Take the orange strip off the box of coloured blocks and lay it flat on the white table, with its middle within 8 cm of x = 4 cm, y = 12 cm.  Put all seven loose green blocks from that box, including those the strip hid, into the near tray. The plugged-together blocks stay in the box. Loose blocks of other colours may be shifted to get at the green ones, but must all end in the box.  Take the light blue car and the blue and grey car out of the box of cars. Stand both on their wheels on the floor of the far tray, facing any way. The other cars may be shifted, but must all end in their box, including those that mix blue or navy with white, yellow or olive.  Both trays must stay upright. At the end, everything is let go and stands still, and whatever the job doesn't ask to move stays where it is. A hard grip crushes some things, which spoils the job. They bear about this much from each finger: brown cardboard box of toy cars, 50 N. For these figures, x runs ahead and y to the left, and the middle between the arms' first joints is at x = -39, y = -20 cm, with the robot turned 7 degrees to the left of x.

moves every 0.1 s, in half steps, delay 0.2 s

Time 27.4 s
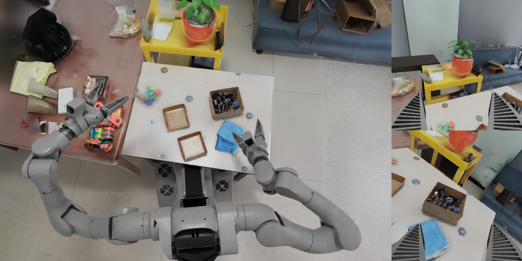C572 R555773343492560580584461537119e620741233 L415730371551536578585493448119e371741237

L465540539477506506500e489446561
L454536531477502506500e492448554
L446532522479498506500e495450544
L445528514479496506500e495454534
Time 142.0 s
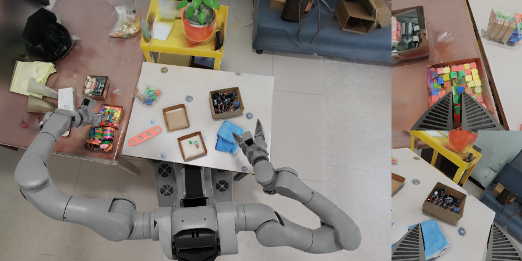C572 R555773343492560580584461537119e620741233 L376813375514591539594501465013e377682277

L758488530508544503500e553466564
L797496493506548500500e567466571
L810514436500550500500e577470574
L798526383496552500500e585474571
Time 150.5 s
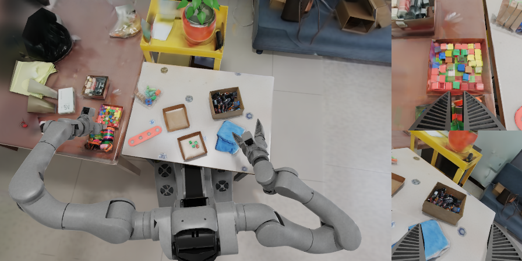C572 R555773343492560580584461537119e620741233 L371818362507593536598499483004e372684267

L504514520504500498500
L506516523e499516512
L506516521504498498500
L500526494
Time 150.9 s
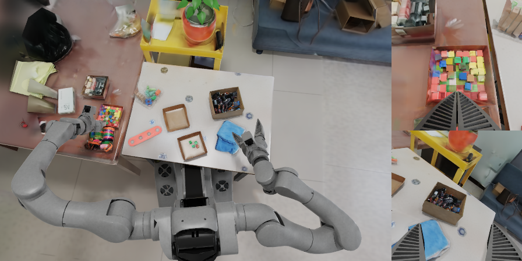C572 R555773343492560580584461537119e620741233 L372818370507591541598500482000e372685269

L501518492
L502510496
L502510496
L502508496
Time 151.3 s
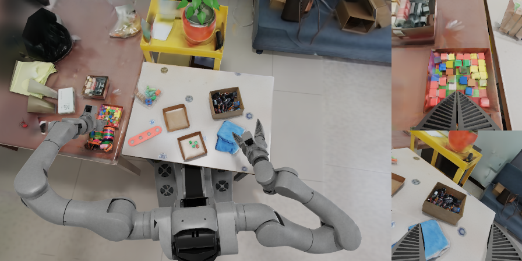C572 R555773343492560580584461537119e620741233 L371822369507591541599500483000e372688270

L501506492
L502506500
L503506508
L505506512
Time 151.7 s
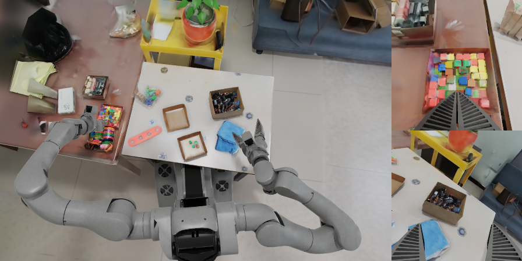C572 R555773343492560580584461537119e620741233 L371822369507591542599500483000e372688271

L507506513
L499506508
L490506503
L492506497
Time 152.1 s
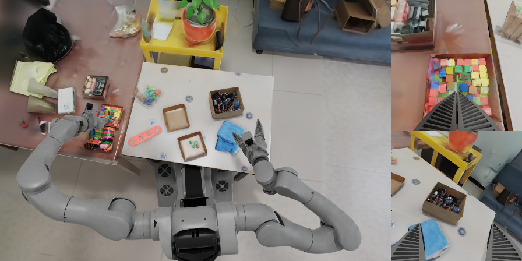C572 R555773343492560580584461537119e620741233 L372822373507591542598501483000e374687274

L496506494
L500498494
L500490494
L499490488
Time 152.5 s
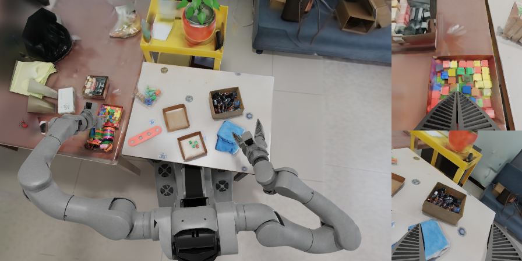C572 R555773343492560580584461537119e620741233 L371822374507591542599500483000e374687275

L501492486
L503496486
L503496490
L501496490
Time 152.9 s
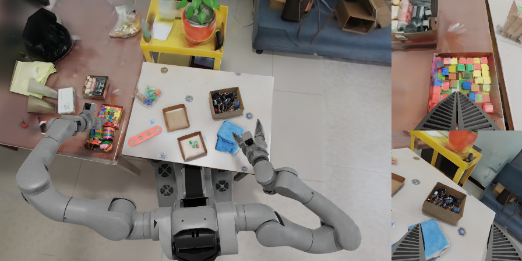C572 R555773343492560580584461537119e620741233 L370821371507591541599500483000e373687273

L501496490
L501498490
L501498490
L503498490
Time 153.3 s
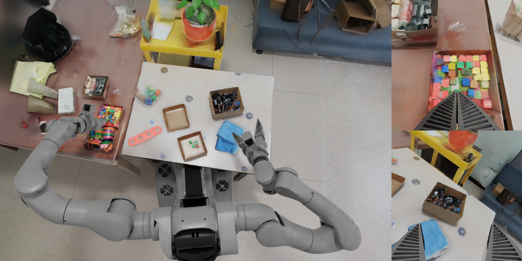C572 R555773343492560580584461537119e620741233 L370821369507591541599500483000e372687270

L502498494
L501490488
L498484478
L501484484
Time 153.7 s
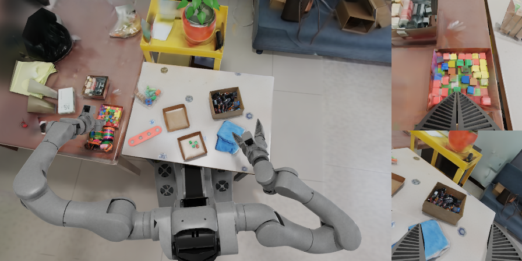C572 R555773343492560580584461537119e620741233 L370820367507591541599500483000e371687268

L504490498
L502496500
hold
hold
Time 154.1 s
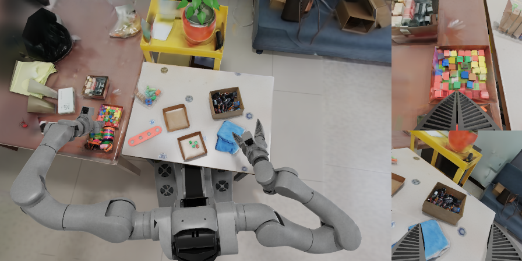C572 R555773343492560580584461537119e620741233 L370818365507591541599500483000e371688265

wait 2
L503502508500504500519
L505506516500506500519
L501506516500504500514
L501508512498504500500
L505506514500504498500
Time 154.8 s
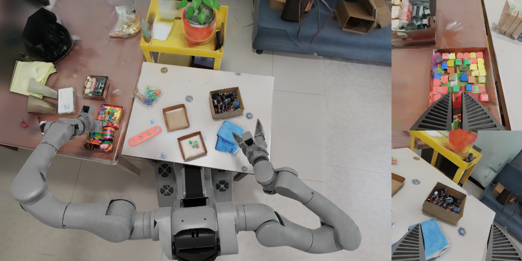C572 R555773343492560580584461537119e620741233 L370819367508591541598500480017e371687268

L505506514500504498500
L503504510
L501502510
L503504510
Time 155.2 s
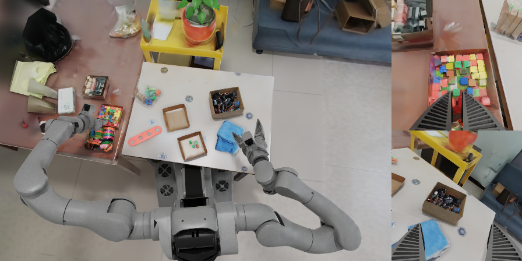C572 R555773343492560580584461537119e620741233 L370820370509591540597500477017e373686272

L505504512
L505504510
L505502510
L503502508
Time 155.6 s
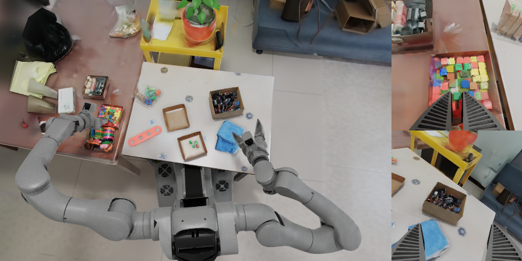C572 R555773343492560580584461537119e620741233 L370821371509591540597500477017e374686274

L504504504
L504506502
L504504504
L502504504
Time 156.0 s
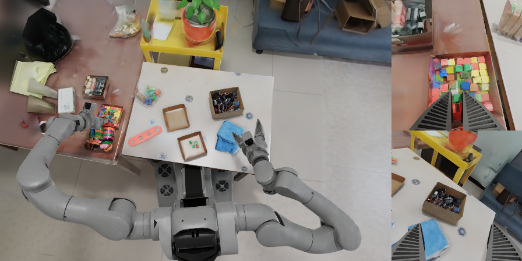C572 R555773343492560580584461537119e620741233 L371821372509591540597500477017e374687275

L502506504
L502504504
L502504504
L504506504
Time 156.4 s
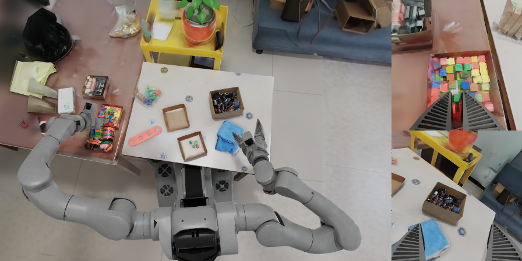C572 R555773343492560580584461537119e620741233 L370823372509591540597500477017e374687276

L504506502
L502504502
L502506504
L502504504
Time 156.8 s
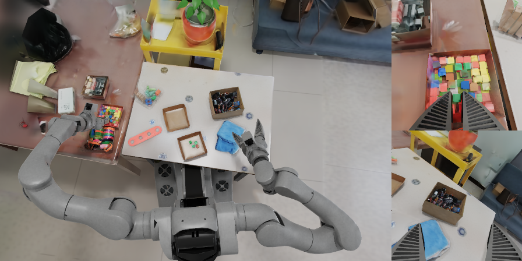C572 R555773343492560580584461537119e620741233 L371824372509591540597500477017e375688276

L502502504
L500500504
L500498504
L500498504
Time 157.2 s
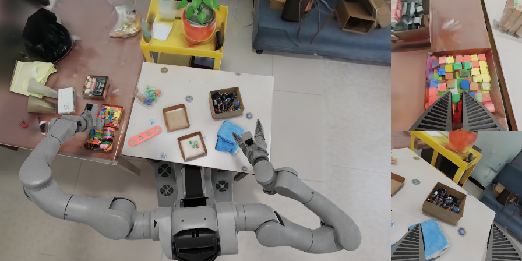C572 R555773343492560580584461537119e620741233 L371824372509591540597500477017e375688277

L502498504
L502498504
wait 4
L500500500500500500495
L500500500500500500495
L500500500500500500494
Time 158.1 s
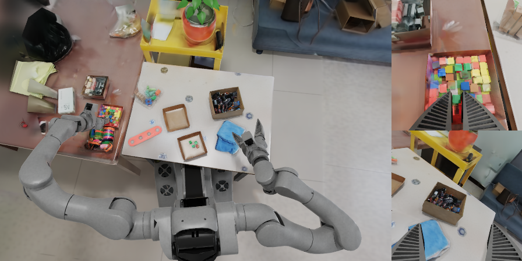C572 R555773343492560580584461537119e620741233 L371824372510591540597499478016e375688277

hold
hold
hold
L500490500
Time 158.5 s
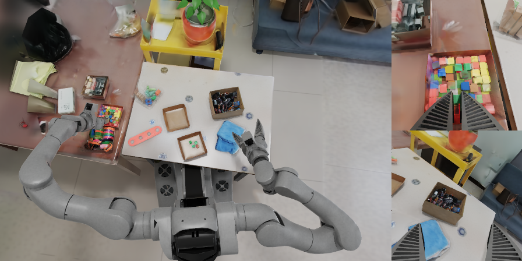C572 R555773343492560580584461537119e620741233 L371824372510591540597499478012e375688276

L500480500
L500476498
L502476496
L502474496
L500474498
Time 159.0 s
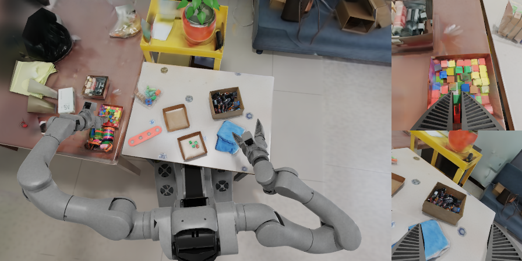C572 R555773343492560580584461537119e620741233 L371820373510591540598499478012e374686275

L500474498
L500476496
L500486496
L500496498
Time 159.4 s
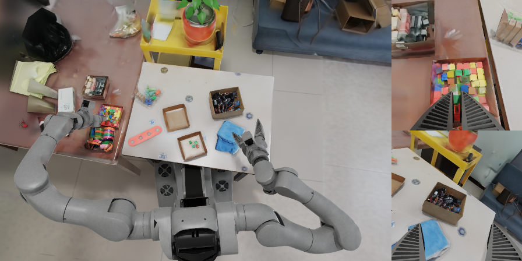C572 R555773343492560580584461537119e620741233 L371815373510591540598499478012e374684273

L500500496
L500502496
L500502496
L500500496
L500502496
hold
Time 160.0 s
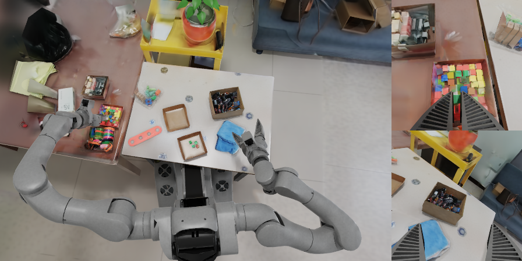C572 R555773343492560580584461537119e620741233 L371814373510591540598499478012e374684272

hold
L518496505500504502500e502496504
L564490525504514504500e511488517
L631482546506528504500e525478538
L703482550508538505500e538470557
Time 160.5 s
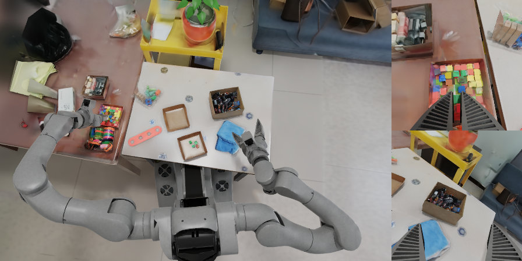C572 R555773343492560580584461537119e620741233 L376813374510591541596502474012e376682275

L757492526508548505500e553468570
L798504483504554502500e564470577
L814516432500556502500e576476580
L807532373494556500500e582484579
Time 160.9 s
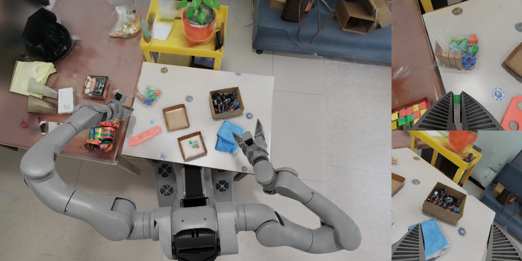C572 R555773343492560580584461537119e620741233 L424810381520589541583507445012e384677286

L676526403494532500500e552494548
L651526383494530500500e551496542
L679524341492536497500e566498549
L675526309488540497500e572500550
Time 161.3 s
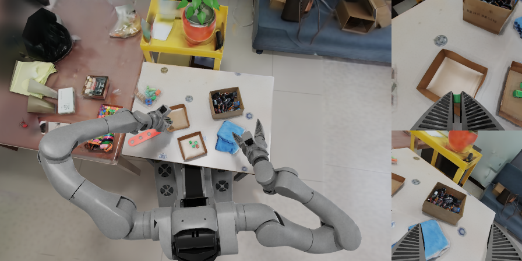C572 R555773343492560580584461537119e620741233 L469814360530590533564506423012e398674298

L617520339490530499500e557504537
L564512395492518499500e536504523
L525506456496506500500e515504509
L509502491
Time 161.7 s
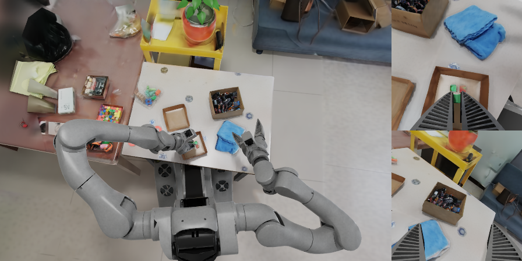C572 R555773343492560580584461537119e620741233 L495817329537591519545500411012e407673304

L504502498
L504500498
hold
hold
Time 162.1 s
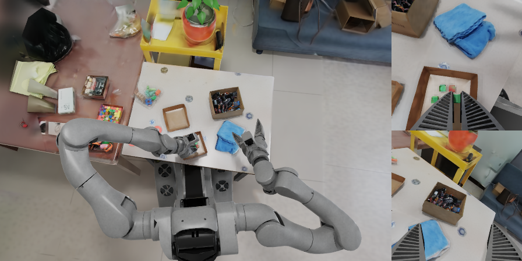C572 R555773343492560580584461537119e620741233 L495817328537591519545501411012e409674305

hold
hold
hold
hold
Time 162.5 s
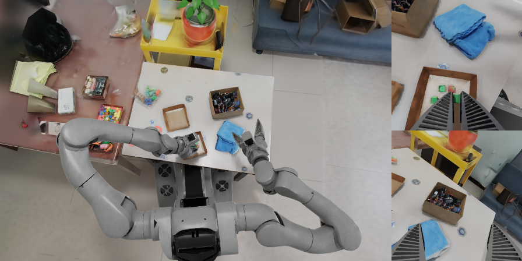C572 R555773343492560580584461537119e620741233 L496817328537591519545500411012e409676306

L500524502e505518510
L500568502e514552529
L498582500e515562533
L498548494e509538519
L498514498
L498502504
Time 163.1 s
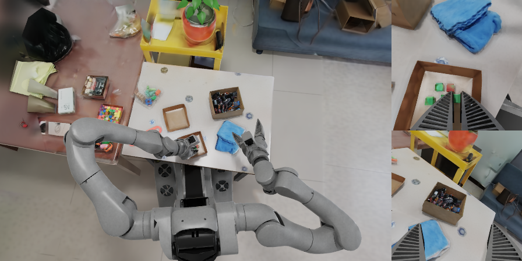C572 R555773343492560580584461537119e620741233 L496829328537591518546499411012e411682310

L498502506
L498502506
hold
hold
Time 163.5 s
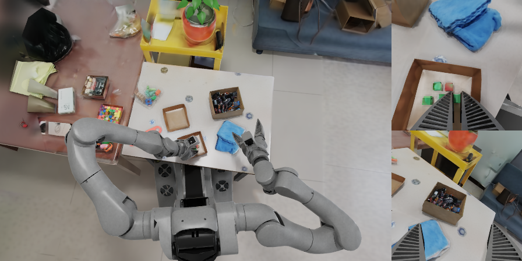C572 R555773343492560580584461537119e620741233 L496829328537591519545500411012e411683310

hold
L500500500500500500509
L500500500500500500509
L500500500500500500506
hold
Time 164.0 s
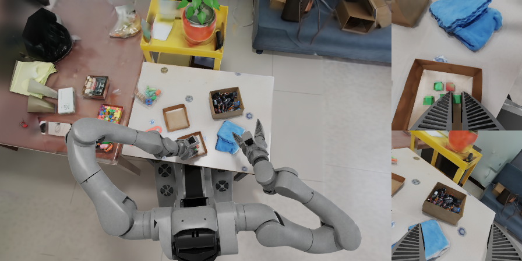C572 R555773343492560580584461537119e620741233 L496829328537591519545500411019e411683310

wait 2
L500488500
L500476500
L500468498
L500466496
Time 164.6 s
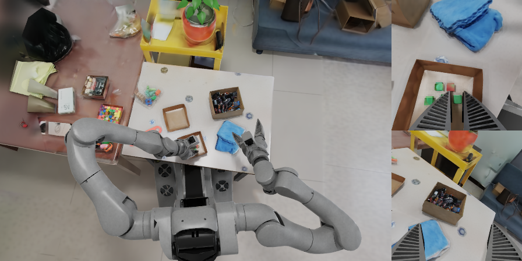C572 R555773343492560580584461537119e620741233 L496827329537591519545500411020e411681309

L500478496
L500478496
L500474494
L500480494
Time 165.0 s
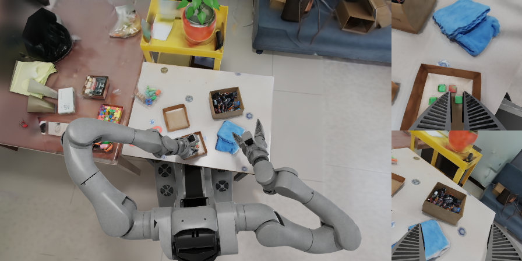C572 R555773343492560580584461537119e620741233 L496822329537591519545500411020e410678308

L500490494
L500496494
L500498494
L500498494
